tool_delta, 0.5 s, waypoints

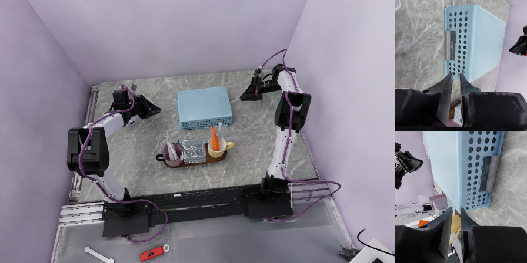R 215 819 635, -87 46 16, 47 88 6, 14. L -210 819 564, 56 52 64, 60 -79 11, 14. Camera 940, -1 88 47, 100 2 0

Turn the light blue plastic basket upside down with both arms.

done
